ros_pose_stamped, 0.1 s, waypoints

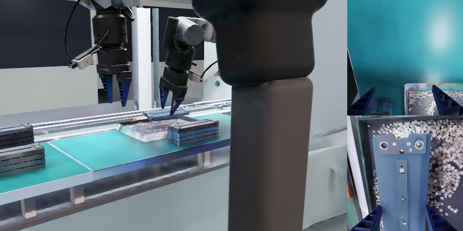R 371 -17 63, 29 -1 -96, -96 4 -29, 53. L 261 244 135, 0 -1 -100, 100 0 0, 71. Camera -598 707 298, 77 -60 -21, -61 -79 0
right_pose: {position: {x: 0.3715, y: -0.0173, z: 0.0635}, orientation: {x: -0.686, y: 0.712, z: -0.108, w: 0.103}}
right_gripper: {position: 0.0530}
left_pose: {position: {x: 0.2608, y: 0.2437, z: 0.1355}, orientation: {x: 0.705, y: 0.709, z: -0.003, w: 0.002}}
left_gripper: {position: 0.0710}

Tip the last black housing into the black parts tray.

right_pose: {position: {x: 0.3645, y: -0.0158, z: 0.0609}, orientation: {x: -0.675, y: 0.690, z: -0.187, w: 0.183}}
right_gripper: {position: 0.0403}
left_pose: {position: {x: 0.2600, y: 0.2437, z: 0.1349}, orientation: {x: 0.707, y: 0.707, z: -0.002, w: 0.001}}
left_gripper: {position: 0.0718}
